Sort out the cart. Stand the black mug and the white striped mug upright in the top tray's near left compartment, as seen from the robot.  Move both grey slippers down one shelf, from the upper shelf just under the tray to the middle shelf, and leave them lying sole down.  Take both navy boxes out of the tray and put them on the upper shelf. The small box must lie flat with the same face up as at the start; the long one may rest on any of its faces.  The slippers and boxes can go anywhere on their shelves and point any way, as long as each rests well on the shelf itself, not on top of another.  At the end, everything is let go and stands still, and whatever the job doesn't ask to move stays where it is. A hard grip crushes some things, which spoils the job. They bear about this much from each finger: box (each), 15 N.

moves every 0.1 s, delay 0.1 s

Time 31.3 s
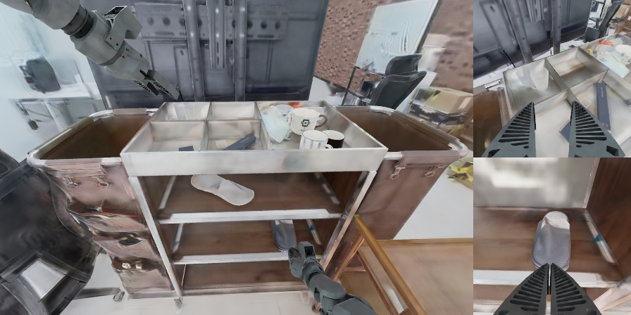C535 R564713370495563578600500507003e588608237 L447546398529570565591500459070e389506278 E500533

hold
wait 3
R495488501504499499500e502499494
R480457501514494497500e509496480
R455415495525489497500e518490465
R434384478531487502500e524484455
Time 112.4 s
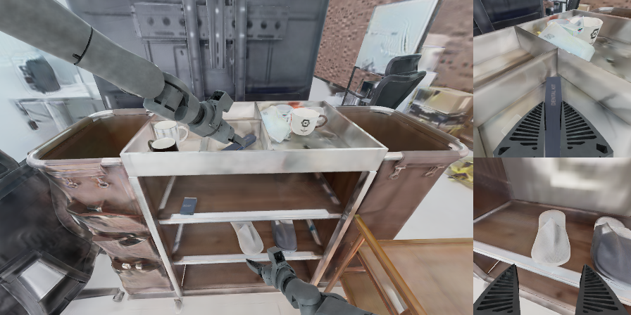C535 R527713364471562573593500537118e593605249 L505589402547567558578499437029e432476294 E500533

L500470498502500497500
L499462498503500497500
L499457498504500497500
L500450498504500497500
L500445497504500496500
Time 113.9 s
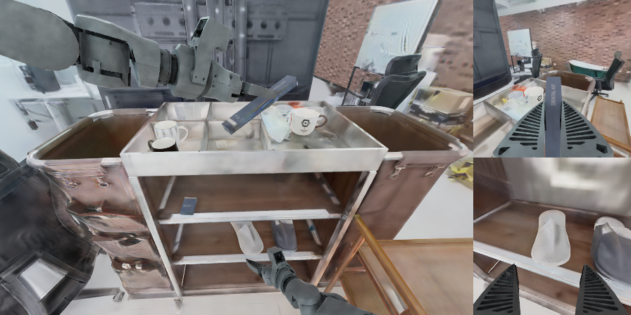C535 R527713364471562573593500537118e593605249 L526534369583527548551498414029e405473269 E500533

L518476470505509492500
L514482477504507493500
L507489488502503496500
L503495495
L501498499
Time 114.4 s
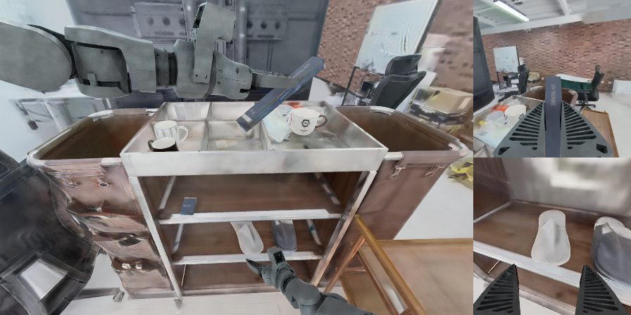C535 R527713364471562573593500537118e593605249 L532526359589517542542499409029e400477268 E500533

Le497504501
Le497504501
L499502500
hold
hold
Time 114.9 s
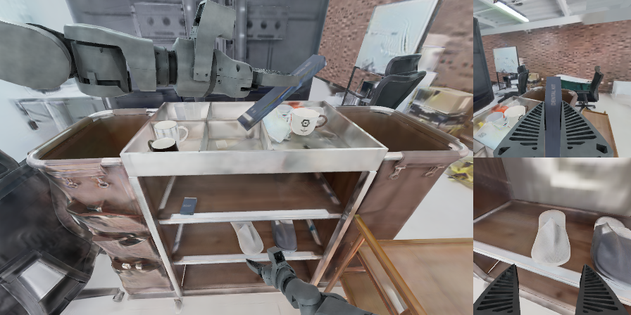C535 R527713364471562573593500537118e593605249 L532526359589516542542499409029e401478271 E500533

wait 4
L502511500500500502500e502500505
L508541501500500507500e510501518
L516578496501501514500e521503535
L524604484501503517500e531508549
L531616466501506516500e539517559
L537611446500509513500e543528561
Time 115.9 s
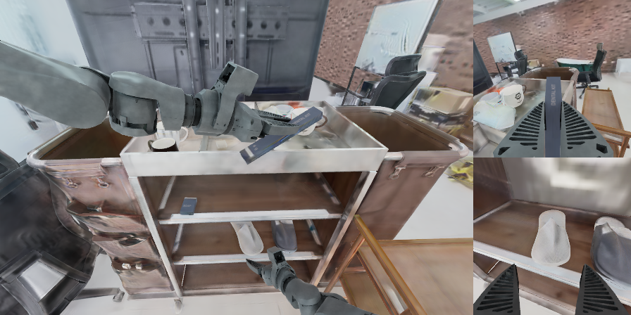C535 R527713364471562573593500537118e593605249 L540564356584535541539512409029e410482285 E500533

L541596430499511509500e544536557
L540574425499512504500e541540548
L533550431498511500500e534537536
L522528452497507499500e522525521
L511510477498503499500e511512509
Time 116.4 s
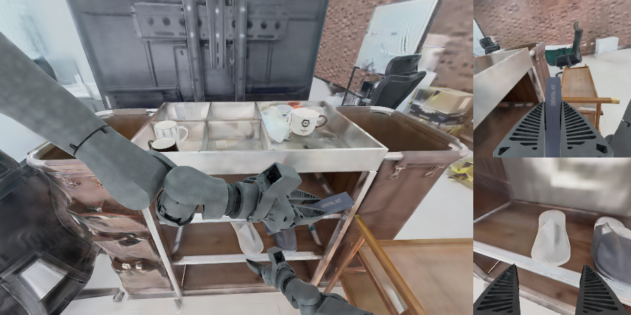C535 R527713364471562573593500537118e593605249 L556597326587542527523515404028e426496306 E500533

L504501493
L502498498
L502498499
L502497499
L502497499
L501498500
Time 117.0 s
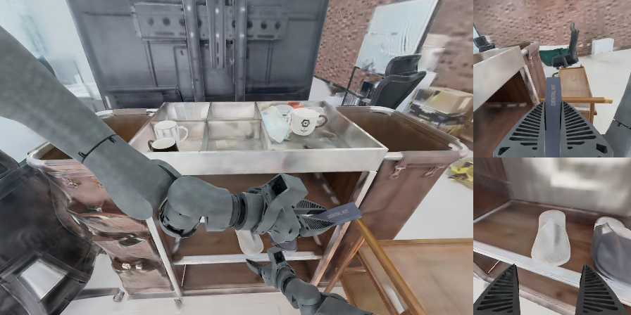C535 R527713364471562573593500537118e593605249 L557598324587541526522514403028e429499309 E500533

L499507507501499501500e504502502
L494527528505497506500e513507507
L486552553509495511500e525513512
L478570571514494516500e536519515
L476574582517495519500e543524515
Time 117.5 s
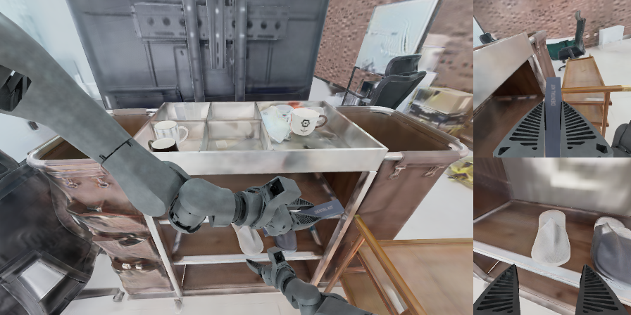C535 R527713364471562573593500537118e593605249 L552614343580548537526528408028e437503312 E500533

L479566583519496519500e546528512
L485553580521497517500e547530509
L493538567520498513500e543528505
L499524550516499510500e534523502
L502513529510500506500e521514500
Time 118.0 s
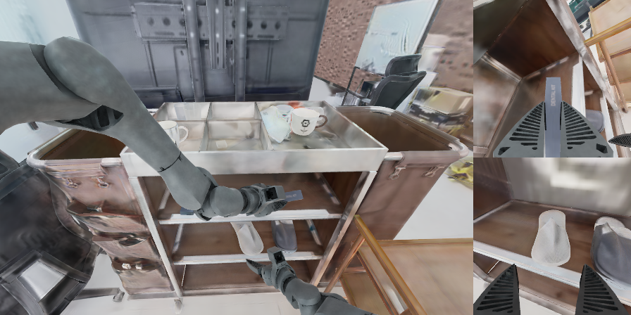C535 R527713364471562573593500537118e593605249 L546636380564551558519562424028e455514316 E500533

L500506511504501503500e508506500
L498504503
L497502501
L497502501
L497502501
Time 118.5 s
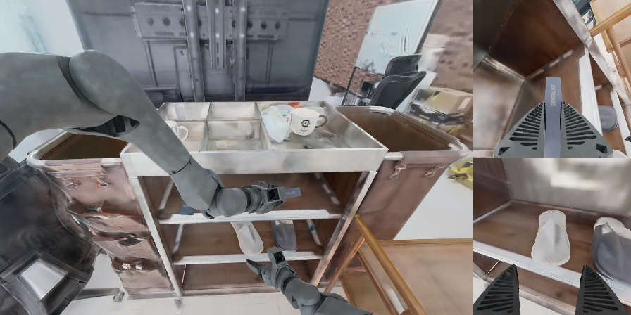C535 R527713364471562573593500537118e593605249 L546637383563550559517565426028e460517317 E500533

L497502501
L498502501
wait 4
L505507505e504508501
L514521512e511524501
L518524512e513528500
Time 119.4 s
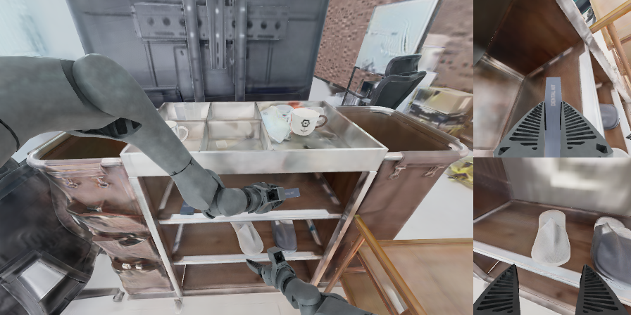C535 R527713364471562573593500537118e593605249 L547641386563550559517566427028e461520317 E500533

L512515504e508517500
L505505500
L502500500
L502498500
L502498500
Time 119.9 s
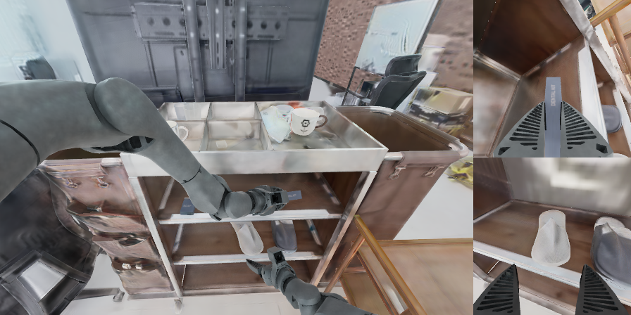C535 R527713364471562573593500537118e593605249 L550645387563551559517566426028e463525317 E500533

L502498500
hold
hold
L500500500500500500530
L500500500500500500530
L500500500500500500517
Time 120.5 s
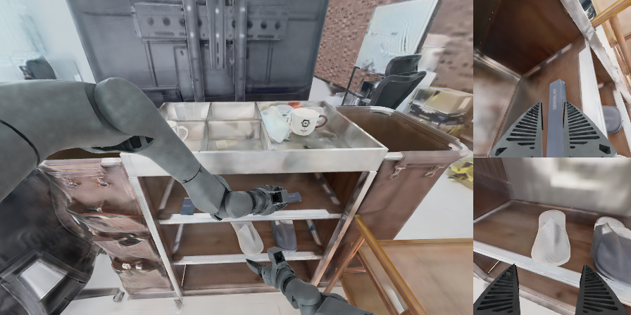C535 R527713364471562573593500537118e593605249 L550645388563551559517566426055e463525317 E500533

hold
hold
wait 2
L496496496
L491492491
L484487488
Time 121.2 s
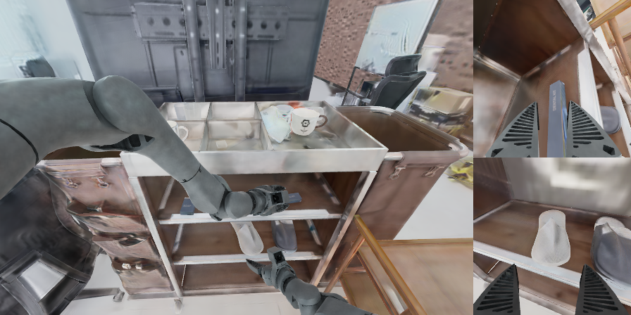C535 R527713364471562573593500537118e593605249 L549643385563551559517565426057e462523317 E500533

L480484486
L478480483
L476478481
L480480484500500499540
L484483487500500499540
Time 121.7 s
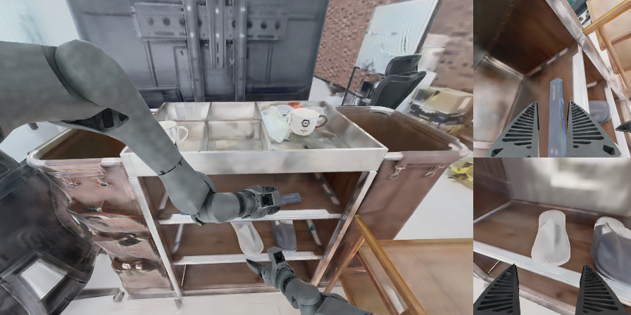C535 R527713364471562573593500537118e593605249 L539635376563551559516565426074e456513316 E500533

L491489493500500499540
L497495498500500500527e492497500
L499498500500500500516e494501501
L499500500500500500505
hold
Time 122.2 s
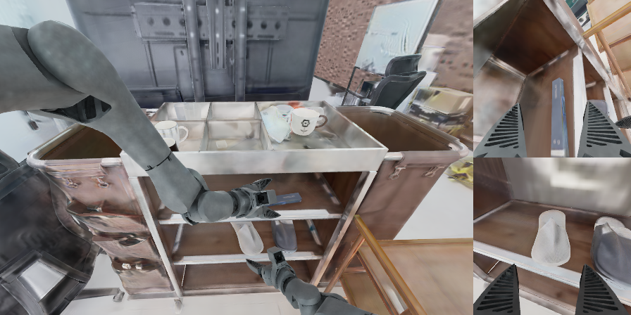C535 R527713364471562573593500537118e593605249 L537632375563551559517565426118e453510316 E500533

hold
hold
hold
hold
hold
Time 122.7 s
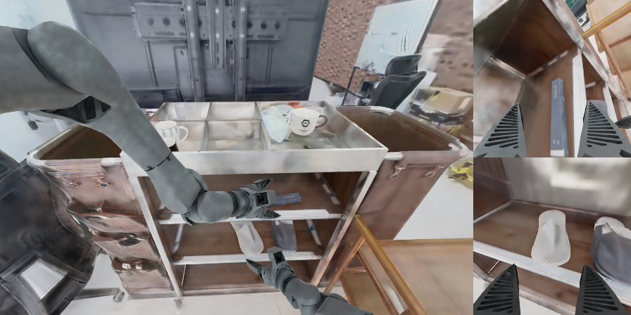C535 R527713364471562573593500537118e593605249 L537632374563551559517565426118e453510316 E500533

hold
hold
hold
hold
hold
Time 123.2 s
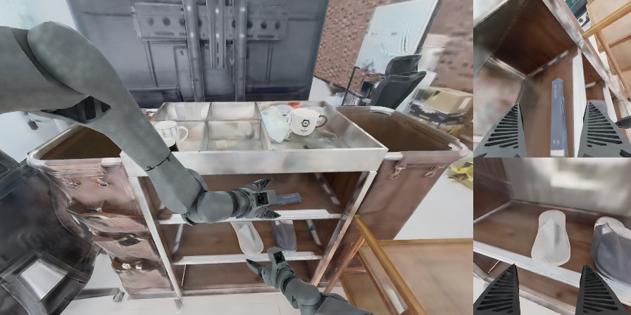C535 R527713364471562573593500537118e593605249 L537632374563551559517565426118e453510316 E500533

hold
hold
hold
hold
hold
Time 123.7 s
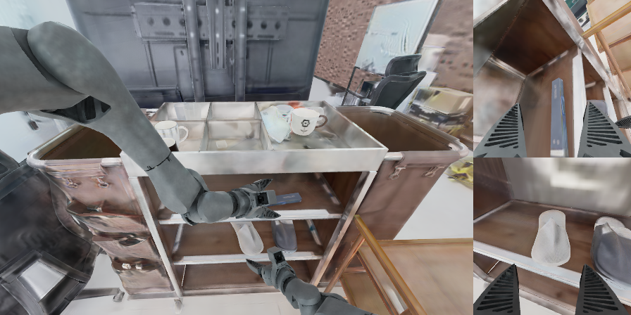C535 R527713364471562573593500537118e593605249 L537632374563551559517565426118e453510316 E500533

done
